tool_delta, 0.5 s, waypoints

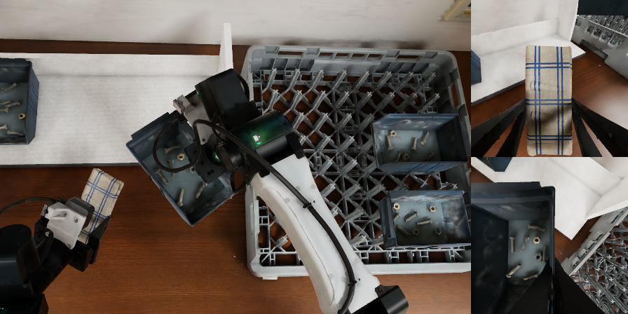R 23 728 260, -27 93 25, 78 6 62, 3. L -183 840 169, 39 53 75, 89 -1 -45, 61. Camera 953, 10 94 33, 99 -10 0

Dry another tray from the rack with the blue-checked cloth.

R514490491504505495497 L529530496462523518484
